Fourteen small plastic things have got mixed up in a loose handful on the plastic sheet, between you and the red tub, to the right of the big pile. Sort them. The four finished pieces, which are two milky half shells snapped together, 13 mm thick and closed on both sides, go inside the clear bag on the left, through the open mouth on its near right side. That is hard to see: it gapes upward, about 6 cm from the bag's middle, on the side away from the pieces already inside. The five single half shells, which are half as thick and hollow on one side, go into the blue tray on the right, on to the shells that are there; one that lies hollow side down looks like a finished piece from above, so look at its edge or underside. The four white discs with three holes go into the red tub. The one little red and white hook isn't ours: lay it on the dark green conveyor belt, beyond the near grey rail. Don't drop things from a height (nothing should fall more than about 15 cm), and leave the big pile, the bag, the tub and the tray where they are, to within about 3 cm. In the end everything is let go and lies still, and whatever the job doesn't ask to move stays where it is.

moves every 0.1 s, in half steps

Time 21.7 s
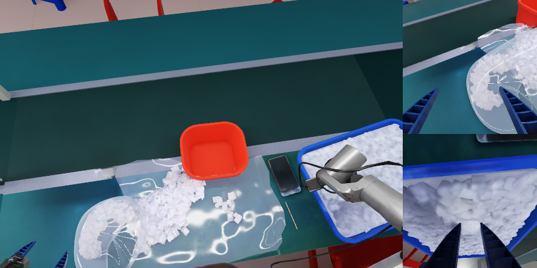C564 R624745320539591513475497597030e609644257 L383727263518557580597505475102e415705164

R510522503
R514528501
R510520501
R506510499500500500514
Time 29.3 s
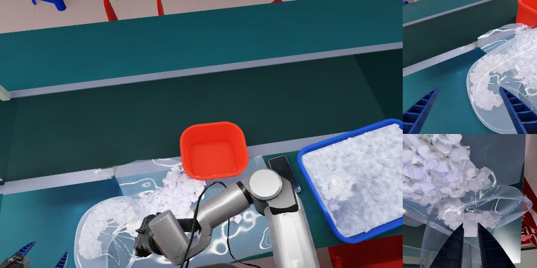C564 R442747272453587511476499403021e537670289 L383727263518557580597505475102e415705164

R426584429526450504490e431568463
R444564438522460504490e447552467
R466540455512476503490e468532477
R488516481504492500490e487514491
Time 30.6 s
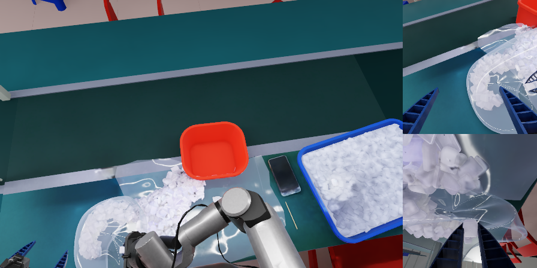C564 R428762262448585510500512401021e525682282 L383727263518557580597505475102e415705164

R492516501500500500514
R498506500500500500510
R500502500500498500508
R500500498
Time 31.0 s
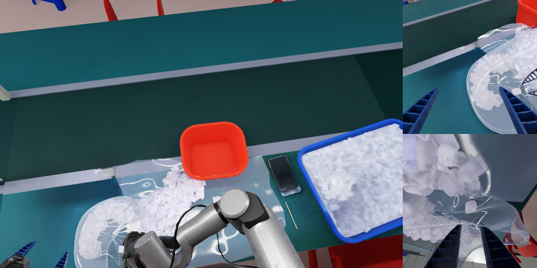C564 R428764262448585509501511401030e524683281 L383727263518557580597505475102e415705164

R500502500
hold
R516476500
R532452499
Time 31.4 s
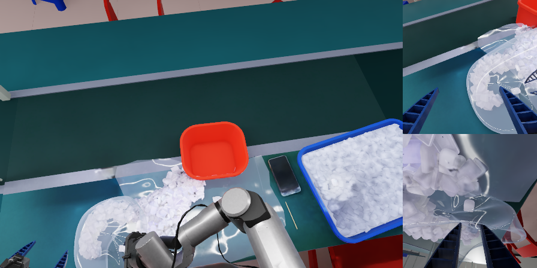C564 R429763261448585509501511401030e525682282 L383727263518557580597505475102e415705164

R556436519496514496500
R577434535491528491500
R582432544491530491500
R582434546491530491500
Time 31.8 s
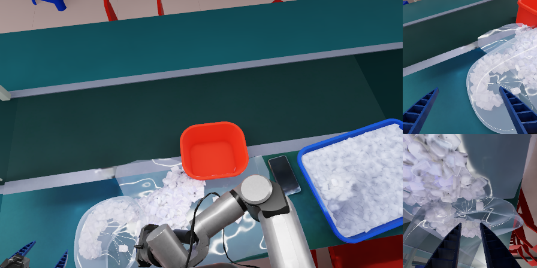C564 R446749268456589513483505402030e536674288 L383727263518557580597505475102e415705164

R546458528494516495500
R511482511
R500498500
hold
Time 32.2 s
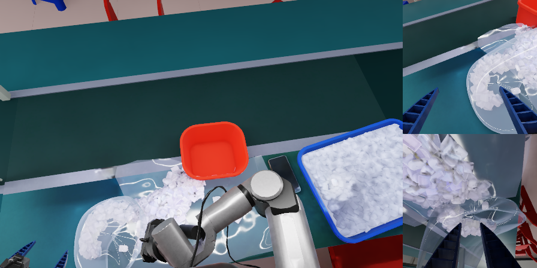C564 R450745270458590513479504402030e541671290 L383727263518557580597505475102e415705164

hold
R514508521498508498500e512502501
R559534572491528489500e544504504
R626566628482554476500e586504504
R692586661477574470500e617504497
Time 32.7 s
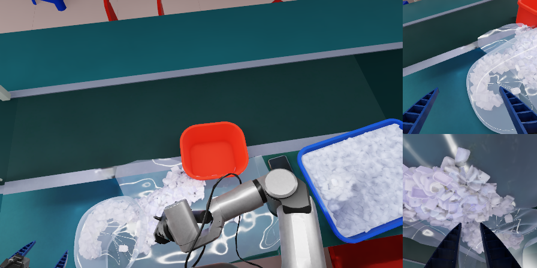C564 R462752283468594514461500408030e548671290 L383727263518557580597505475102e415705164

R742590658471586467500e634500485
R769582630471590471500e635494473
R760562593474584475500e622488463
R720542555480566482500e594488465
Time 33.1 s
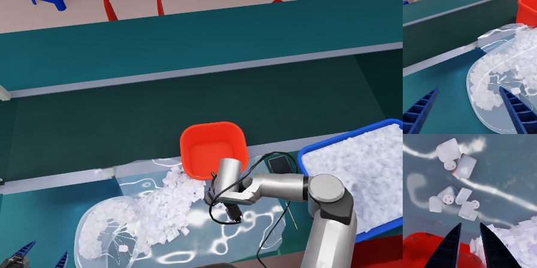C564 R518769311496600503412498452030e575669285 L383727263518557580597505475102e415705164

R640522527489542489500e559490475
R557508509496518496500e523496488
R510502499
hold
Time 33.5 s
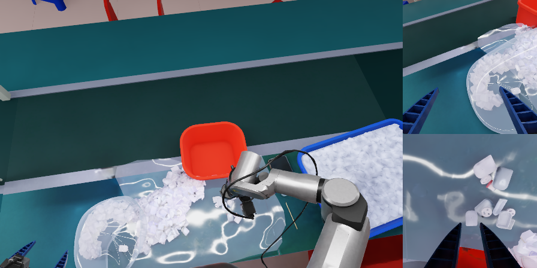C564 R530770313500600500407500464030e582669283 L383727263518557580597505475102e415705164

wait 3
R498508502
R496514502
R496524500
R498530498
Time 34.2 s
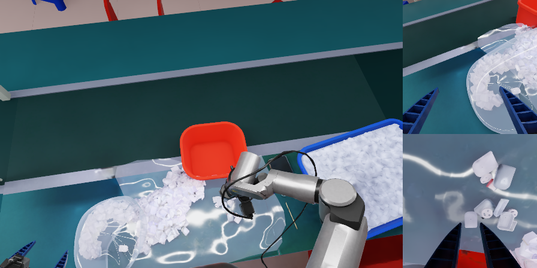C564 R529773314500600500407500464030e581670283 L383727263518557580597505475102e415705164

R500526498
R500518498
R500512498
R500510498
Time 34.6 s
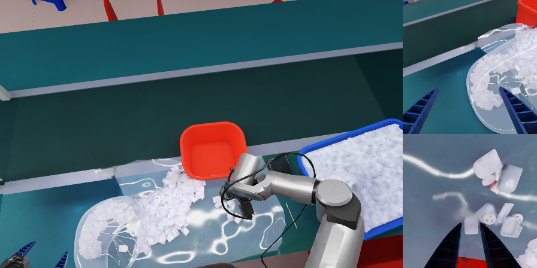C564 R529776313500600500407500464030e580672283 L383727263518557580597505475102e415705164

R500506498500498500470
R500504498500498500470
R500502498500500498480
R500502498500500498480
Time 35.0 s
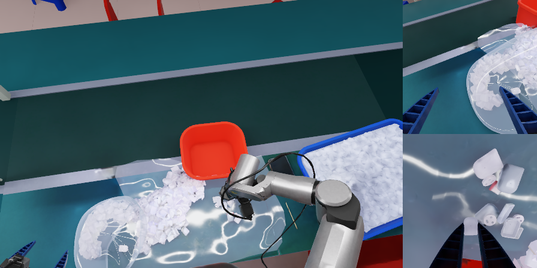C564 R530777313500600500407500464021e580672282 L383727263518557580597505475102e415705164

R500502498500498500480
R508474503500498498490
R516444505500502498490
R546430524505506492490
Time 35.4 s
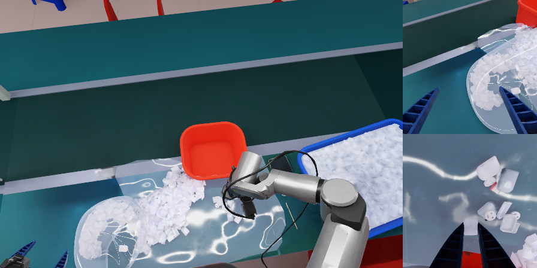C564 R533771314502600500407502465021e582668282 L383727263518557580597505475102e415705164

R573434537509508487490
R587438540509510485490
R585438540509512485490
R587438540509512485490
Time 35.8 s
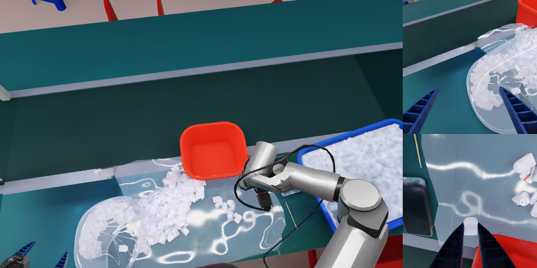C564 R550759321513599505405514472021e589659280 L383727263518557580597505475102e415705164

R585438538507510487490
R587438538507510487490
R587436540509512485490
R550462525507508491490e507468493
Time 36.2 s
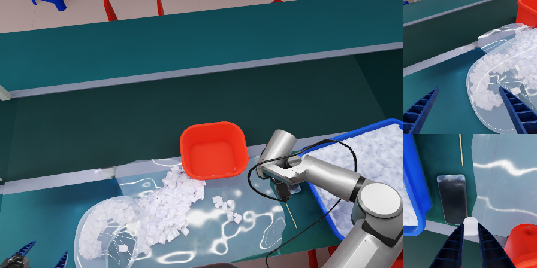C564 R566747328523597509405524479021e593653277 L383727263518557580597505475102e415705164

R513486511e500480500
hold
hold
hold
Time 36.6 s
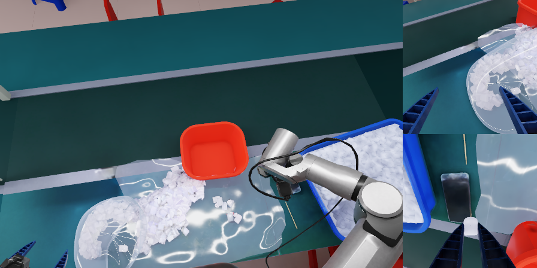C564 R567746328524597509405525480021e594650276 L383727263518557580597505475102e415705164

hold
R561510512504510498490e520500484
R705526525513530491490e555496449
R843524508520546476490e578490419
R742510487512532479490e549492444
